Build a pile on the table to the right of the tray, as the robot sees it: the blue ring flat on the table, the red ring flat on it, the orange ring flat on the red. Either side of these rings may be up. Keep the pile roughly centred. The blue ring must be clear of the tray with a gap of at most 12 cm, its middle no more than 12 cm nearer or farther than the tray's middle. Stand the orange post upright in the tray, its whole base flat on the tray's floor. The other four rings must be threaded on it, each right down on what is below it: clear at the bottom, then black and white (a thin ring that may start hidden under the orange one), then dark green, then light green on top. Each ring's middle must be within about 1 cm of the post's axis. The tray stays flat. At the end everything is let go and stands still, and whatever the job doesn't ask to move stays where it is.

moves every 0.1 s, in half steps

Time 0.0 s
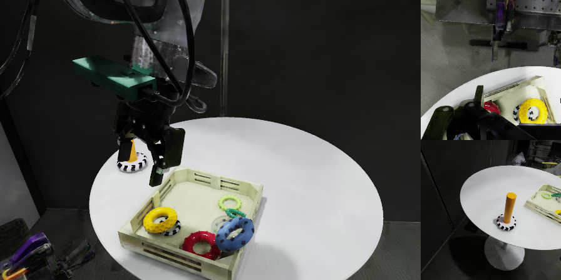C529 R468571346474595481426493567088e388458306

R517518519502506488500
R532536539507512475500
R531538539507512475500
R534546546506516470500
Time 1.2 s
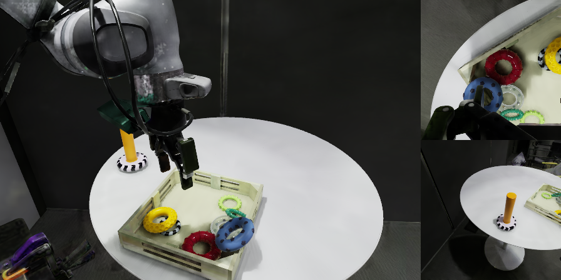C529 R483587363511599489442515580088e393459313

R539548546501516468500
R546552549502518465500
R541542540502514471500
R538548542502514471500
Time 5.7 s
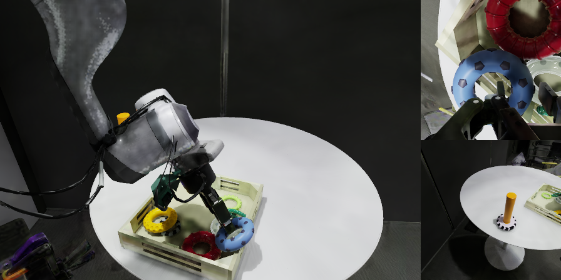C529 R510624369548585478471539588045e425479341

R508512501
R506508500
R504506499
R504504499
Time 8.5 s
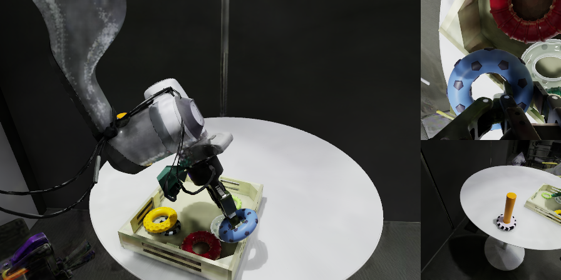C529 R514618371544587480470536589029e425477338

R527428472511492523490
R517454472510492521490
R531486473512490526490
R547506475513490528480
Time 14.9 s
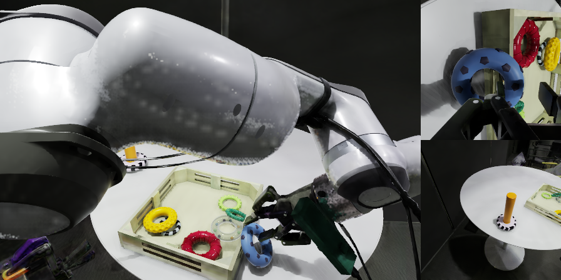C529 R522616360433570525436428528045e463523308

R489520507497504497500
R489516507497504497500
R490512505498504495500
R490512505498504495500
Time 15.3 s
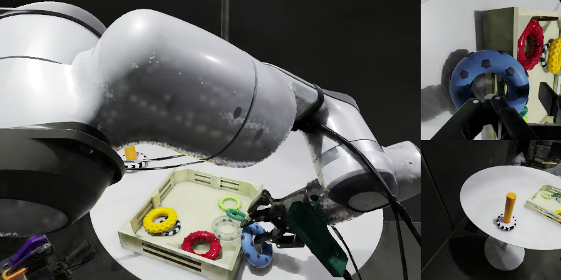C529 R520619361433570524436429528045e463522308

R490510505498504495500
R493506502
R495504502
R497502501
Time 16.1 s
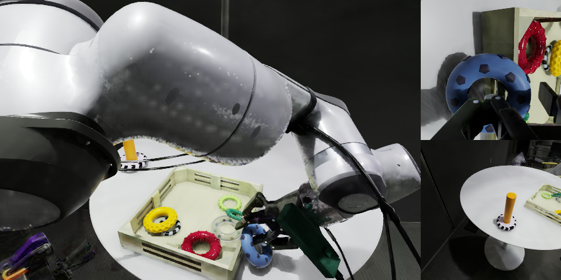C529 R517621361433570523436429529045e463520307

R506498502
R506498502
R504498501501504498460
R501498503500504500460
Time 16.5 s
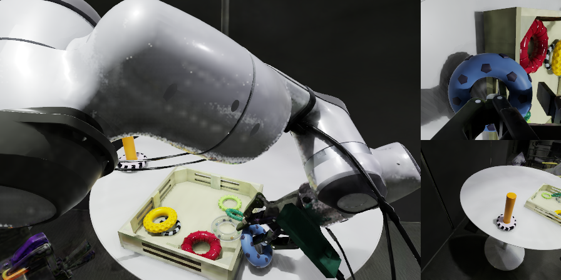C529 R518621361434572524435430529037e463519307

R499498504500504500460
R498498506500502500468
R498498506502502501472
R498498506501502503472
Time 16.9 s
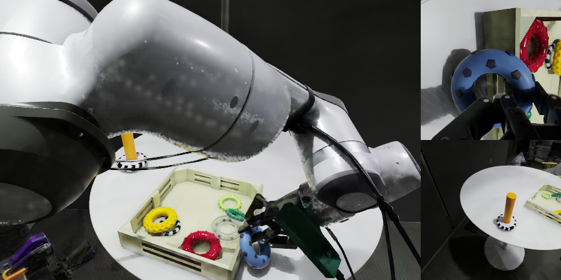C529 R518621361435572524434431530028e462518307

R498498506501502503472
R498498506
R498498506
R499500504
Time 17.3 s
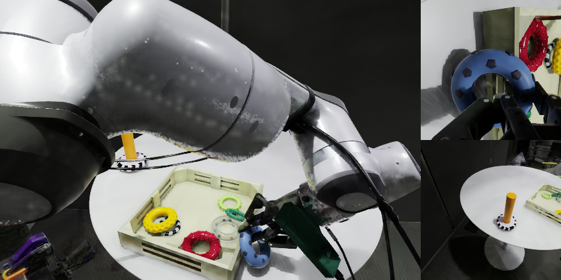C529 R518621361435572524435431531028e462518307

hold
hold
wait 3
R499456502
R499410502
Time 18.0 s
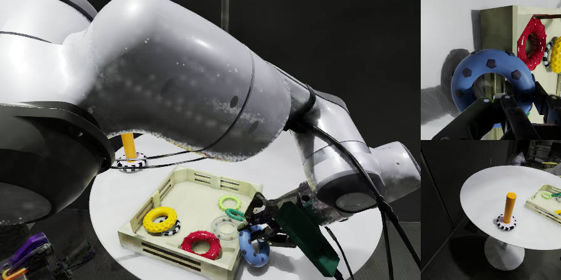C529 R517619362434571525436430530028e462518307

R510420491497486490490
R522444476493474478490
R527478467490464469490
R523506459489456466490
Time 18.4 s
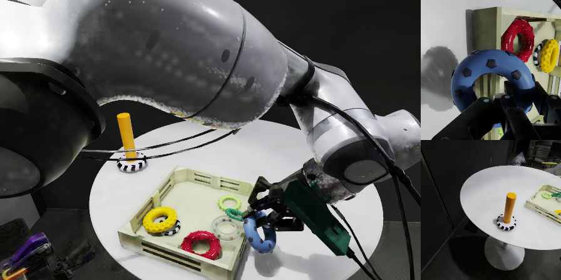C529 R520611361438576520429435526028e460512307

R528522459490452462490
R530526458492450459490
R533524455492450457490
R534518453494450457490
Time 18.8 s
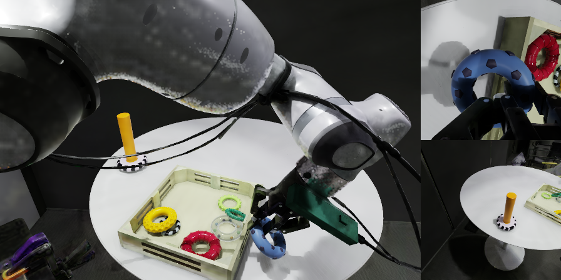C529 R523615358448585507415448512028e459508309

R532514452494448457490
R533512450496448458490
R532512452499448457490
R530512451502450458490
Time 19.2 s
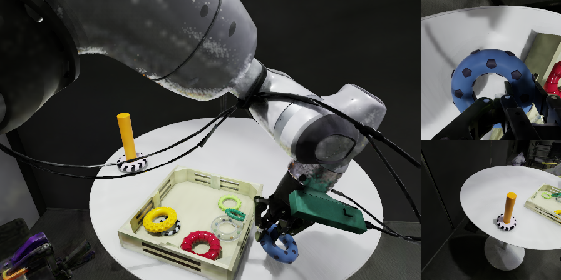C529 R528619355464593499407464493028e456502309

R529512451504450459490
R529512451506448460490
R526514456506448460490
R524514462508448460490
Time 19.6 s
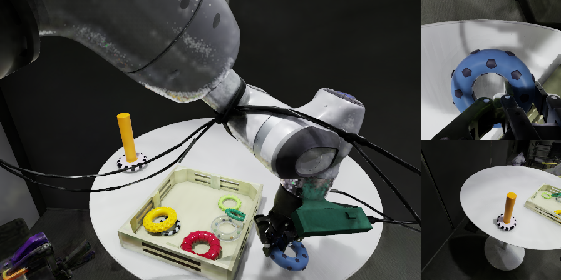C529 R532623350482598498405482473028e453497305

R517516470509448463490
R513518477511448464490
R508520484508460473490
R503520491505472481490
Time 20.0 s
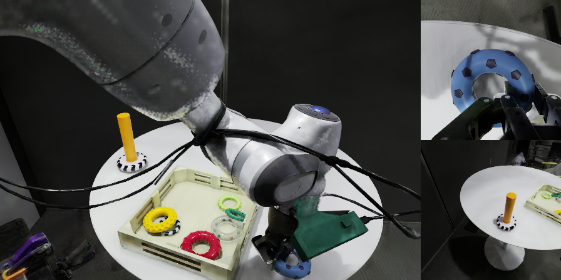C529 R533629347495600502410496456028e451495301

R506514496500480487490
R511512498500484489490
R516510497499486491490
R518514498499488491490
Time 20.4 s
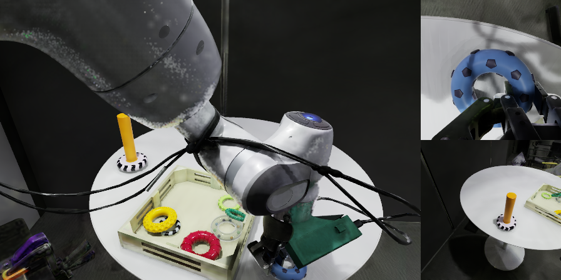C529 R532631347496600502411497454028e451495301

R520518499499488491490
R522520499499488491490
R521516501497488490490
R523510502497488490490
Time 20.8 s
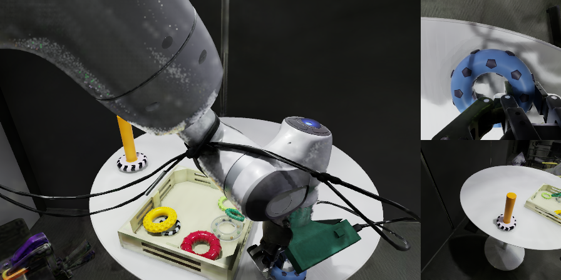C529 R532632347496600503411498454028e452496300

R521508501497488490490
R521508501497488490490
R519508501499488491490
R518508502499490491490
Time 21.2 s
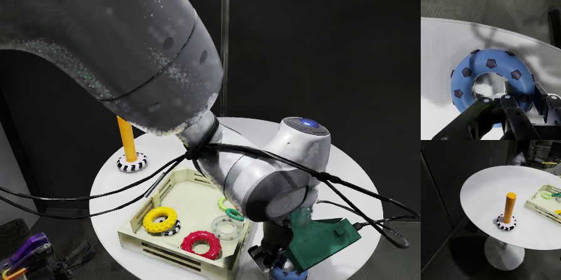C529 R533633347498600502412499452028e452496301

R515506501498492493490
R510504502499494496490
R506502502
R504502501
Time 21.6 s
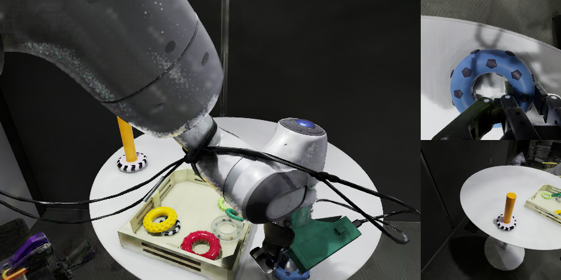C529 R534633347500600502414501450028e452496301

hold
hold
hold
R502500501499500502517
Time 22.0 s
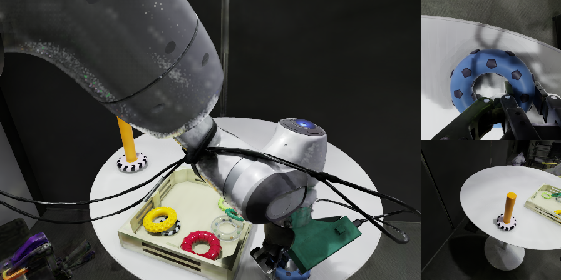C529 R534633347501600502414501449028e452496301

R502500501499500502517
R502500501499500502517
R502498501499500502510
R503494499
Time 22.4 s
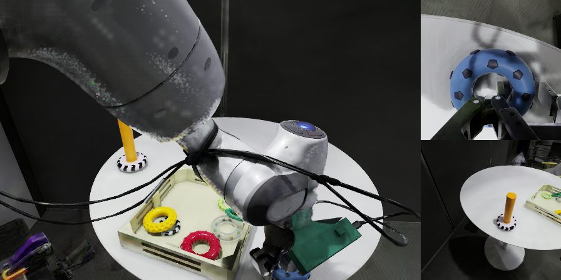C529 R534634347500600502414501449045e453497301

R501492498
R499448497
R495406496
R471384504499516502500
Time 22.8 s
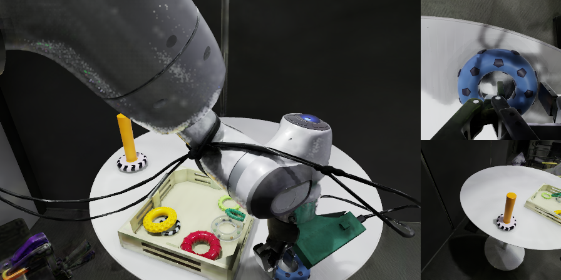C529 R536629348501600502414501449045e451495301

R443378509499532502500
R410406514499542502500
R383438517497546503500
R380464514497542503500
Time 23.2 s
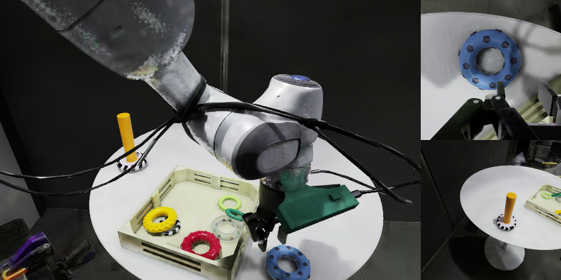C529 R529617352500600501407501463045e444485304

R380480514499542502500
R383484517500544500500
R392486516501542498500
R391486518501542498500
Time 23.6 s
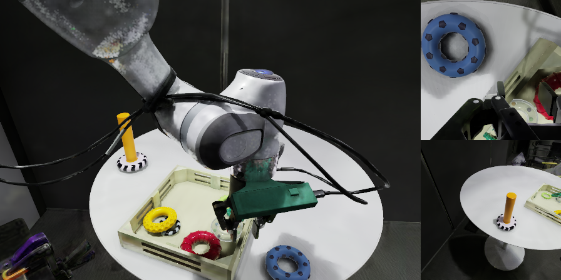C529 R516616356499600500402499480045e437478307

R391484520499544497500
R396484516499542497500
R396488516499542497500
R400490513499540497500
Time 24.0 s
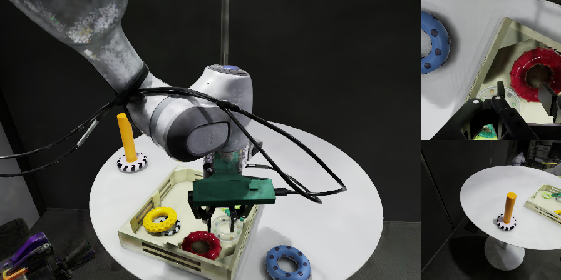C529 R503616361498600500400498497045e431474311

R407492509499538497500
R427492503499532496500
R439498499499530496500
R450504497501528496500
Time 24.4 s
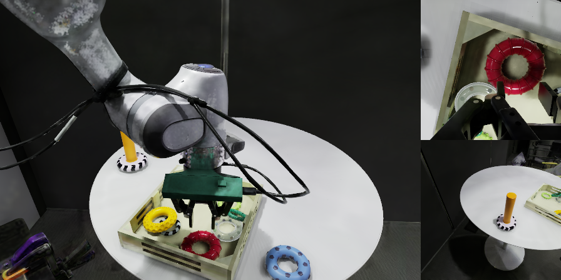C529 R494616364498600499400498509045e427471313

R455508494501526498500
R462510495501524498500
R466508494501522498500
R470506495501520496500
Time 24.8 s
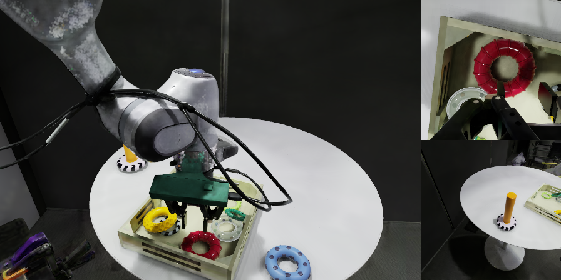C529 R490619364498600499401498517045e426471314

R470506495501518496500
R470506495501518496500
R472506494501516496500
R477502494501514496500
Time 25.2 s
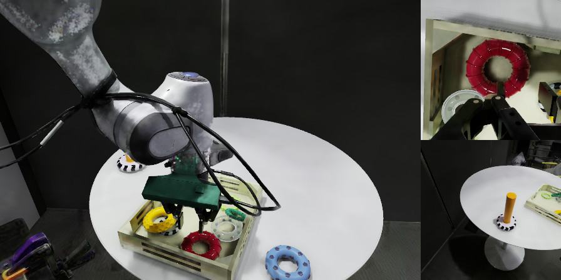C529 R488620365498600500402498521045e426471315

R482500491501512496500
R486496491499510497500
R486496491499508497500
R486496491499508497500
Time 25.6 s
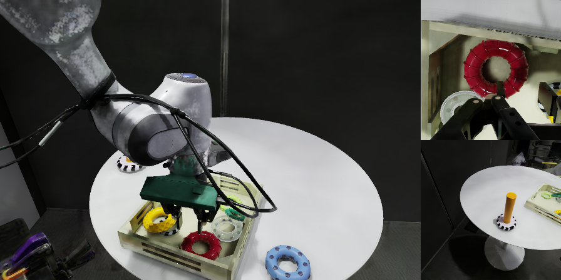C529 R487621365498600500403498523045e426471316

R486496491499508497500
R489494490501506496500
R493494491
R494494494
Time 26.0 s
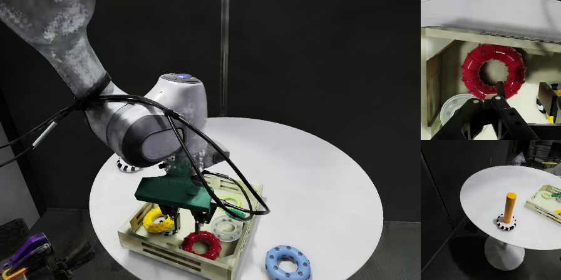C529 R486620364499600500403499525045e425470316

R497496497
hold
hold
hold
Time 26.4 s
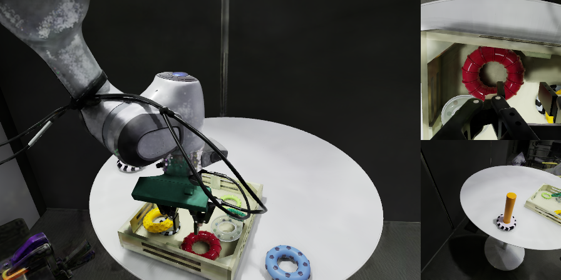C529 R486620363500600500403500526045e424469316

R501502503
hold
hold
hold
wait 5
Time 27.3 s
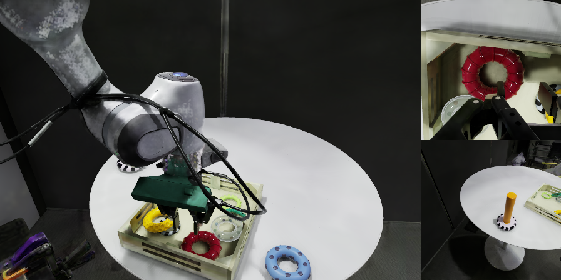C529 R486620364500600500404500526045e424469316

hold
hold
hold
R502524501
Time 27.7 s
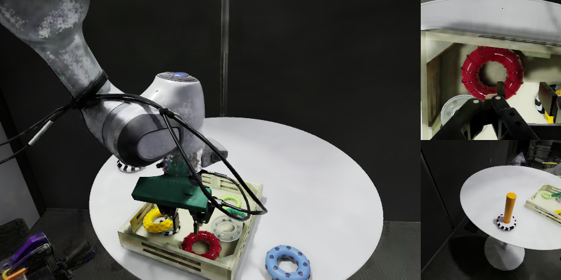C529 R485620364500600500403500526045e424470316

R502542501
R502554501
R504548499
R506544502
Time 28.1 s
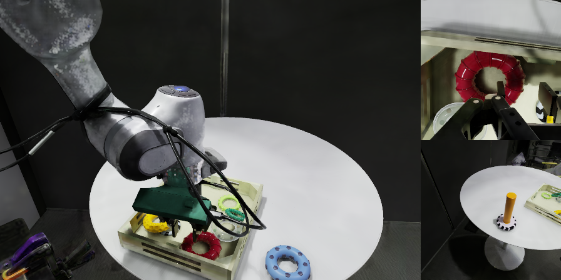C529 R485626363498600502403498525045e429472316

R509536503
R509530503494502498500
R509528503494502498500
R508526501495502496500
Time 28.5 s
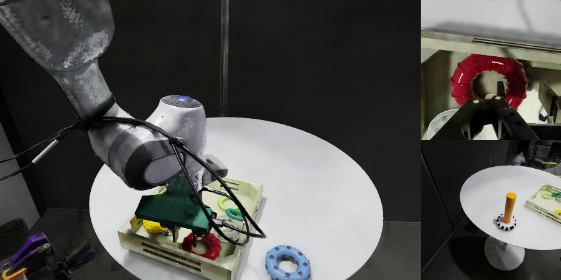C529 R485630364497600502403497525045e432475316

R508524501495502496500
R508518501495502496500
R508516501495502496500
R508512501495502496500
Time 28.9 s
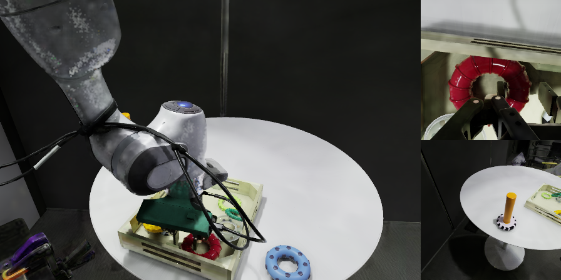C529 R485632364497600502403497525045e434476317

R509510499495502496500
R507508498495502496500
R507506498495502496500
R507506498495502496500
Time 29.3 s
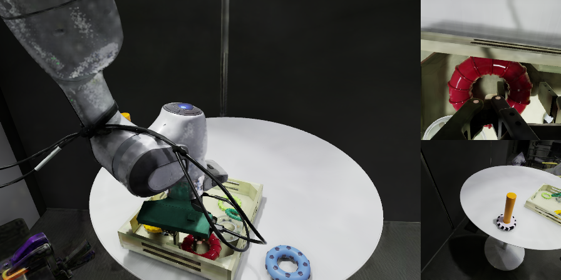C529 R485633364497600502403497525045e435477317

R507504498496502494500
R509504499496502494500
R506504500497502497460
R504502501498502499460
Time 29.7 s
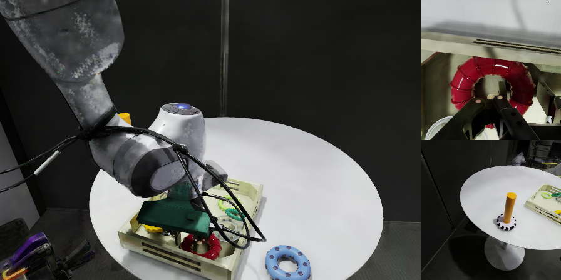C529 R485634364499600500403499525036e435477318

R502500501498502499460
R501500498498502499468
R499500497498500499472
R499500497500500500472
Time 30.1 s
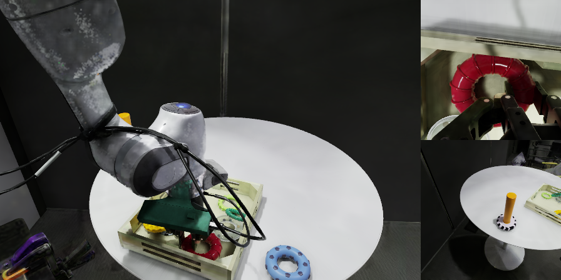C529 R486634364500600500403500526028e435477319

R499500497499500502472
hold
hold
hold
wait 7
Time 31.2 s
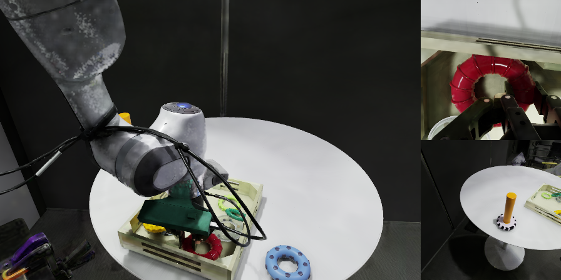C529 R486634364500600499403500526028e435477319

hold
hold
hold
hold
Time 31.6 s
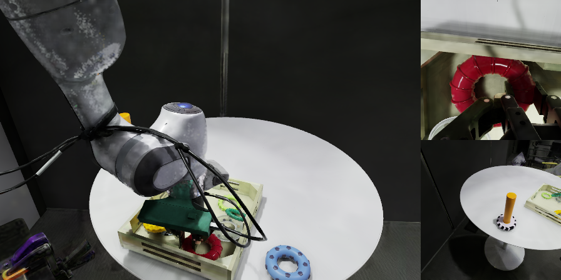C529 R486634364499600499404499526028e435477319

hold
hold
hold
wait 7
R496458516
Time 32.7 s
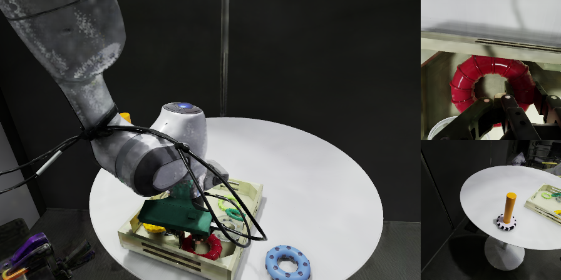C529 R486633364499600500403499526028e434477318

R497416531
R525402518499498497490
R559398496498496495490
R582410472496494492490
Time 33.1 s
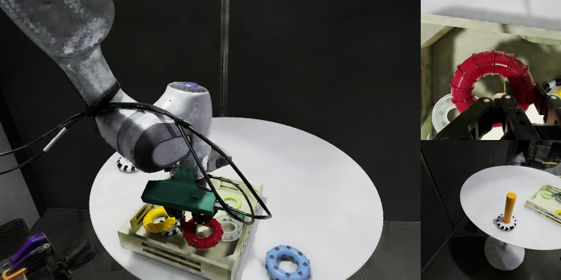C529 R488624368497600500403497525028e430473317

R594426464498494495490
R596438465499494496490
R596444469499494497490
R599452472499494497490
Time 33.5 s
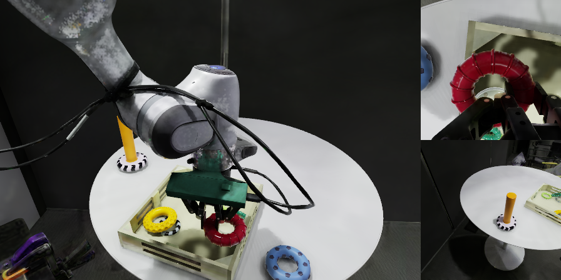C529 R500615362498600499402498522028e429472314

R603460476499494497490
R606470477501494498490
R609488476501494498490
R612502473501494498490
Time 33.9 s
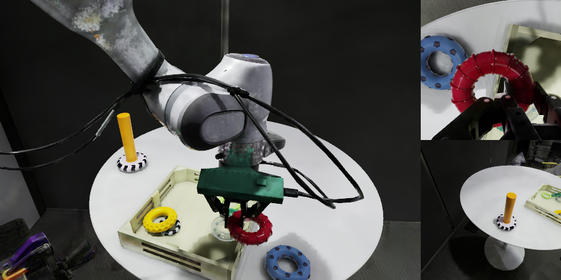C529 R513611358498600499402498518028e433475312

R612512473501494498490
R607528475498492499490
R597538478498494499490
R588544481497494497490
